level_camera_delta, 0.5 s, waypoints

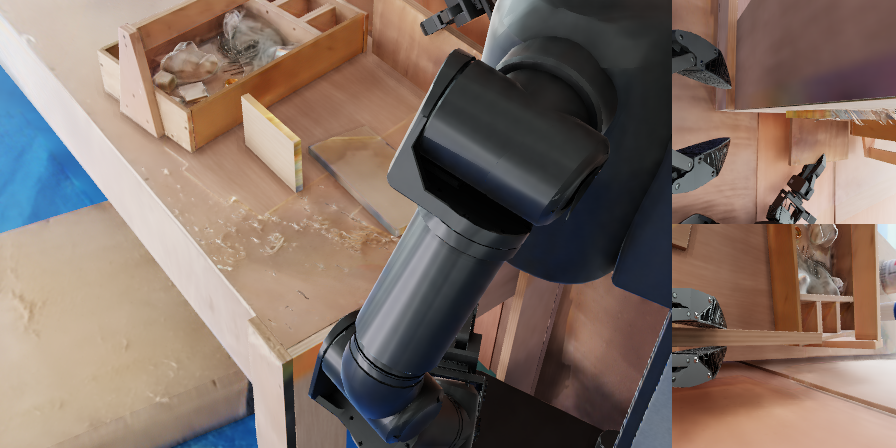R 174 875 1402, -43 70 57, 79 -2 62, 17. L 212 1026 900, 25 1 97, 0 -100 1, 55. Camera 1037, 0 70 71, 100 0 0

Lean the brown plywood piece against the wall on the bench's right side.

R521522509495505499483 L500500500500500500501
